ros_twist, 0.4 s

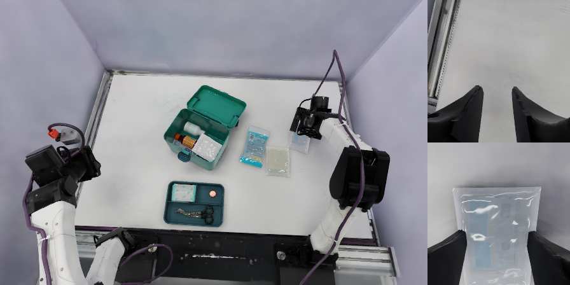R 481 -348 17, 44 -14 -89, -30 -95 0, 63. L 243 424 175, 66 20 -72, 28 -96 0, 34. Camera 49 10 866, 39 2 -92, 5 -100 0

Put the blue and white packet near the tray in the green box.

right_twist: {linear: {x: -0.001, y: 0.000, z: 0.097}, angular: {x: 0.00, y: 0.01, z: 0.00}}
right_gripper: {position: 0.053}
left_twist: {linear: {x: 0.000, y: 0.000, z: 0.000}, angular: {x: 0.00, y: 0.00, z: 0.00}}
left_gripper: {position: 0.034}
